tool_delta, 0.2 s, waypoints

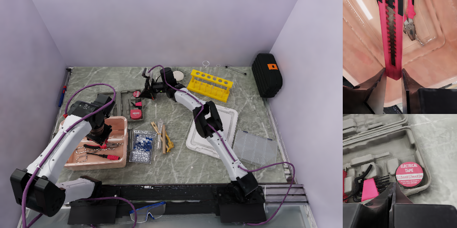R -146 926 678, -96 27 5, 10 16 98, 0. L -260 790 353, -30 94 17, 43 -3 90, 22. Camera 965, 2 86 52, 100 -2 0

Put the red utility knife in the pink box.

R495503498498498501500 L488499539505500498478
